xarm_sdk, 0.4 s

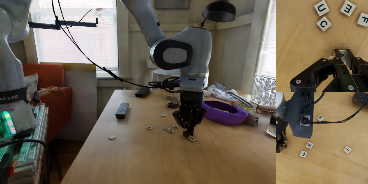R 552 -236 16, -1 1 -100, 100 1 -1, 17. Camera 168 -660 316, 39 88 -27, 91 -41 0
arm.set_servo_cartesian([552.4, -235.5, 16.4, -179.3, -0.3, 90.4])
arm.set_gripper_position(168)

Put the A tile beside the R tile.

arm.set_servo_cartesian([555.3, -235.6, 16.3, -179.8, 0.0, 90.2])
arm.set_gripper_position(77)
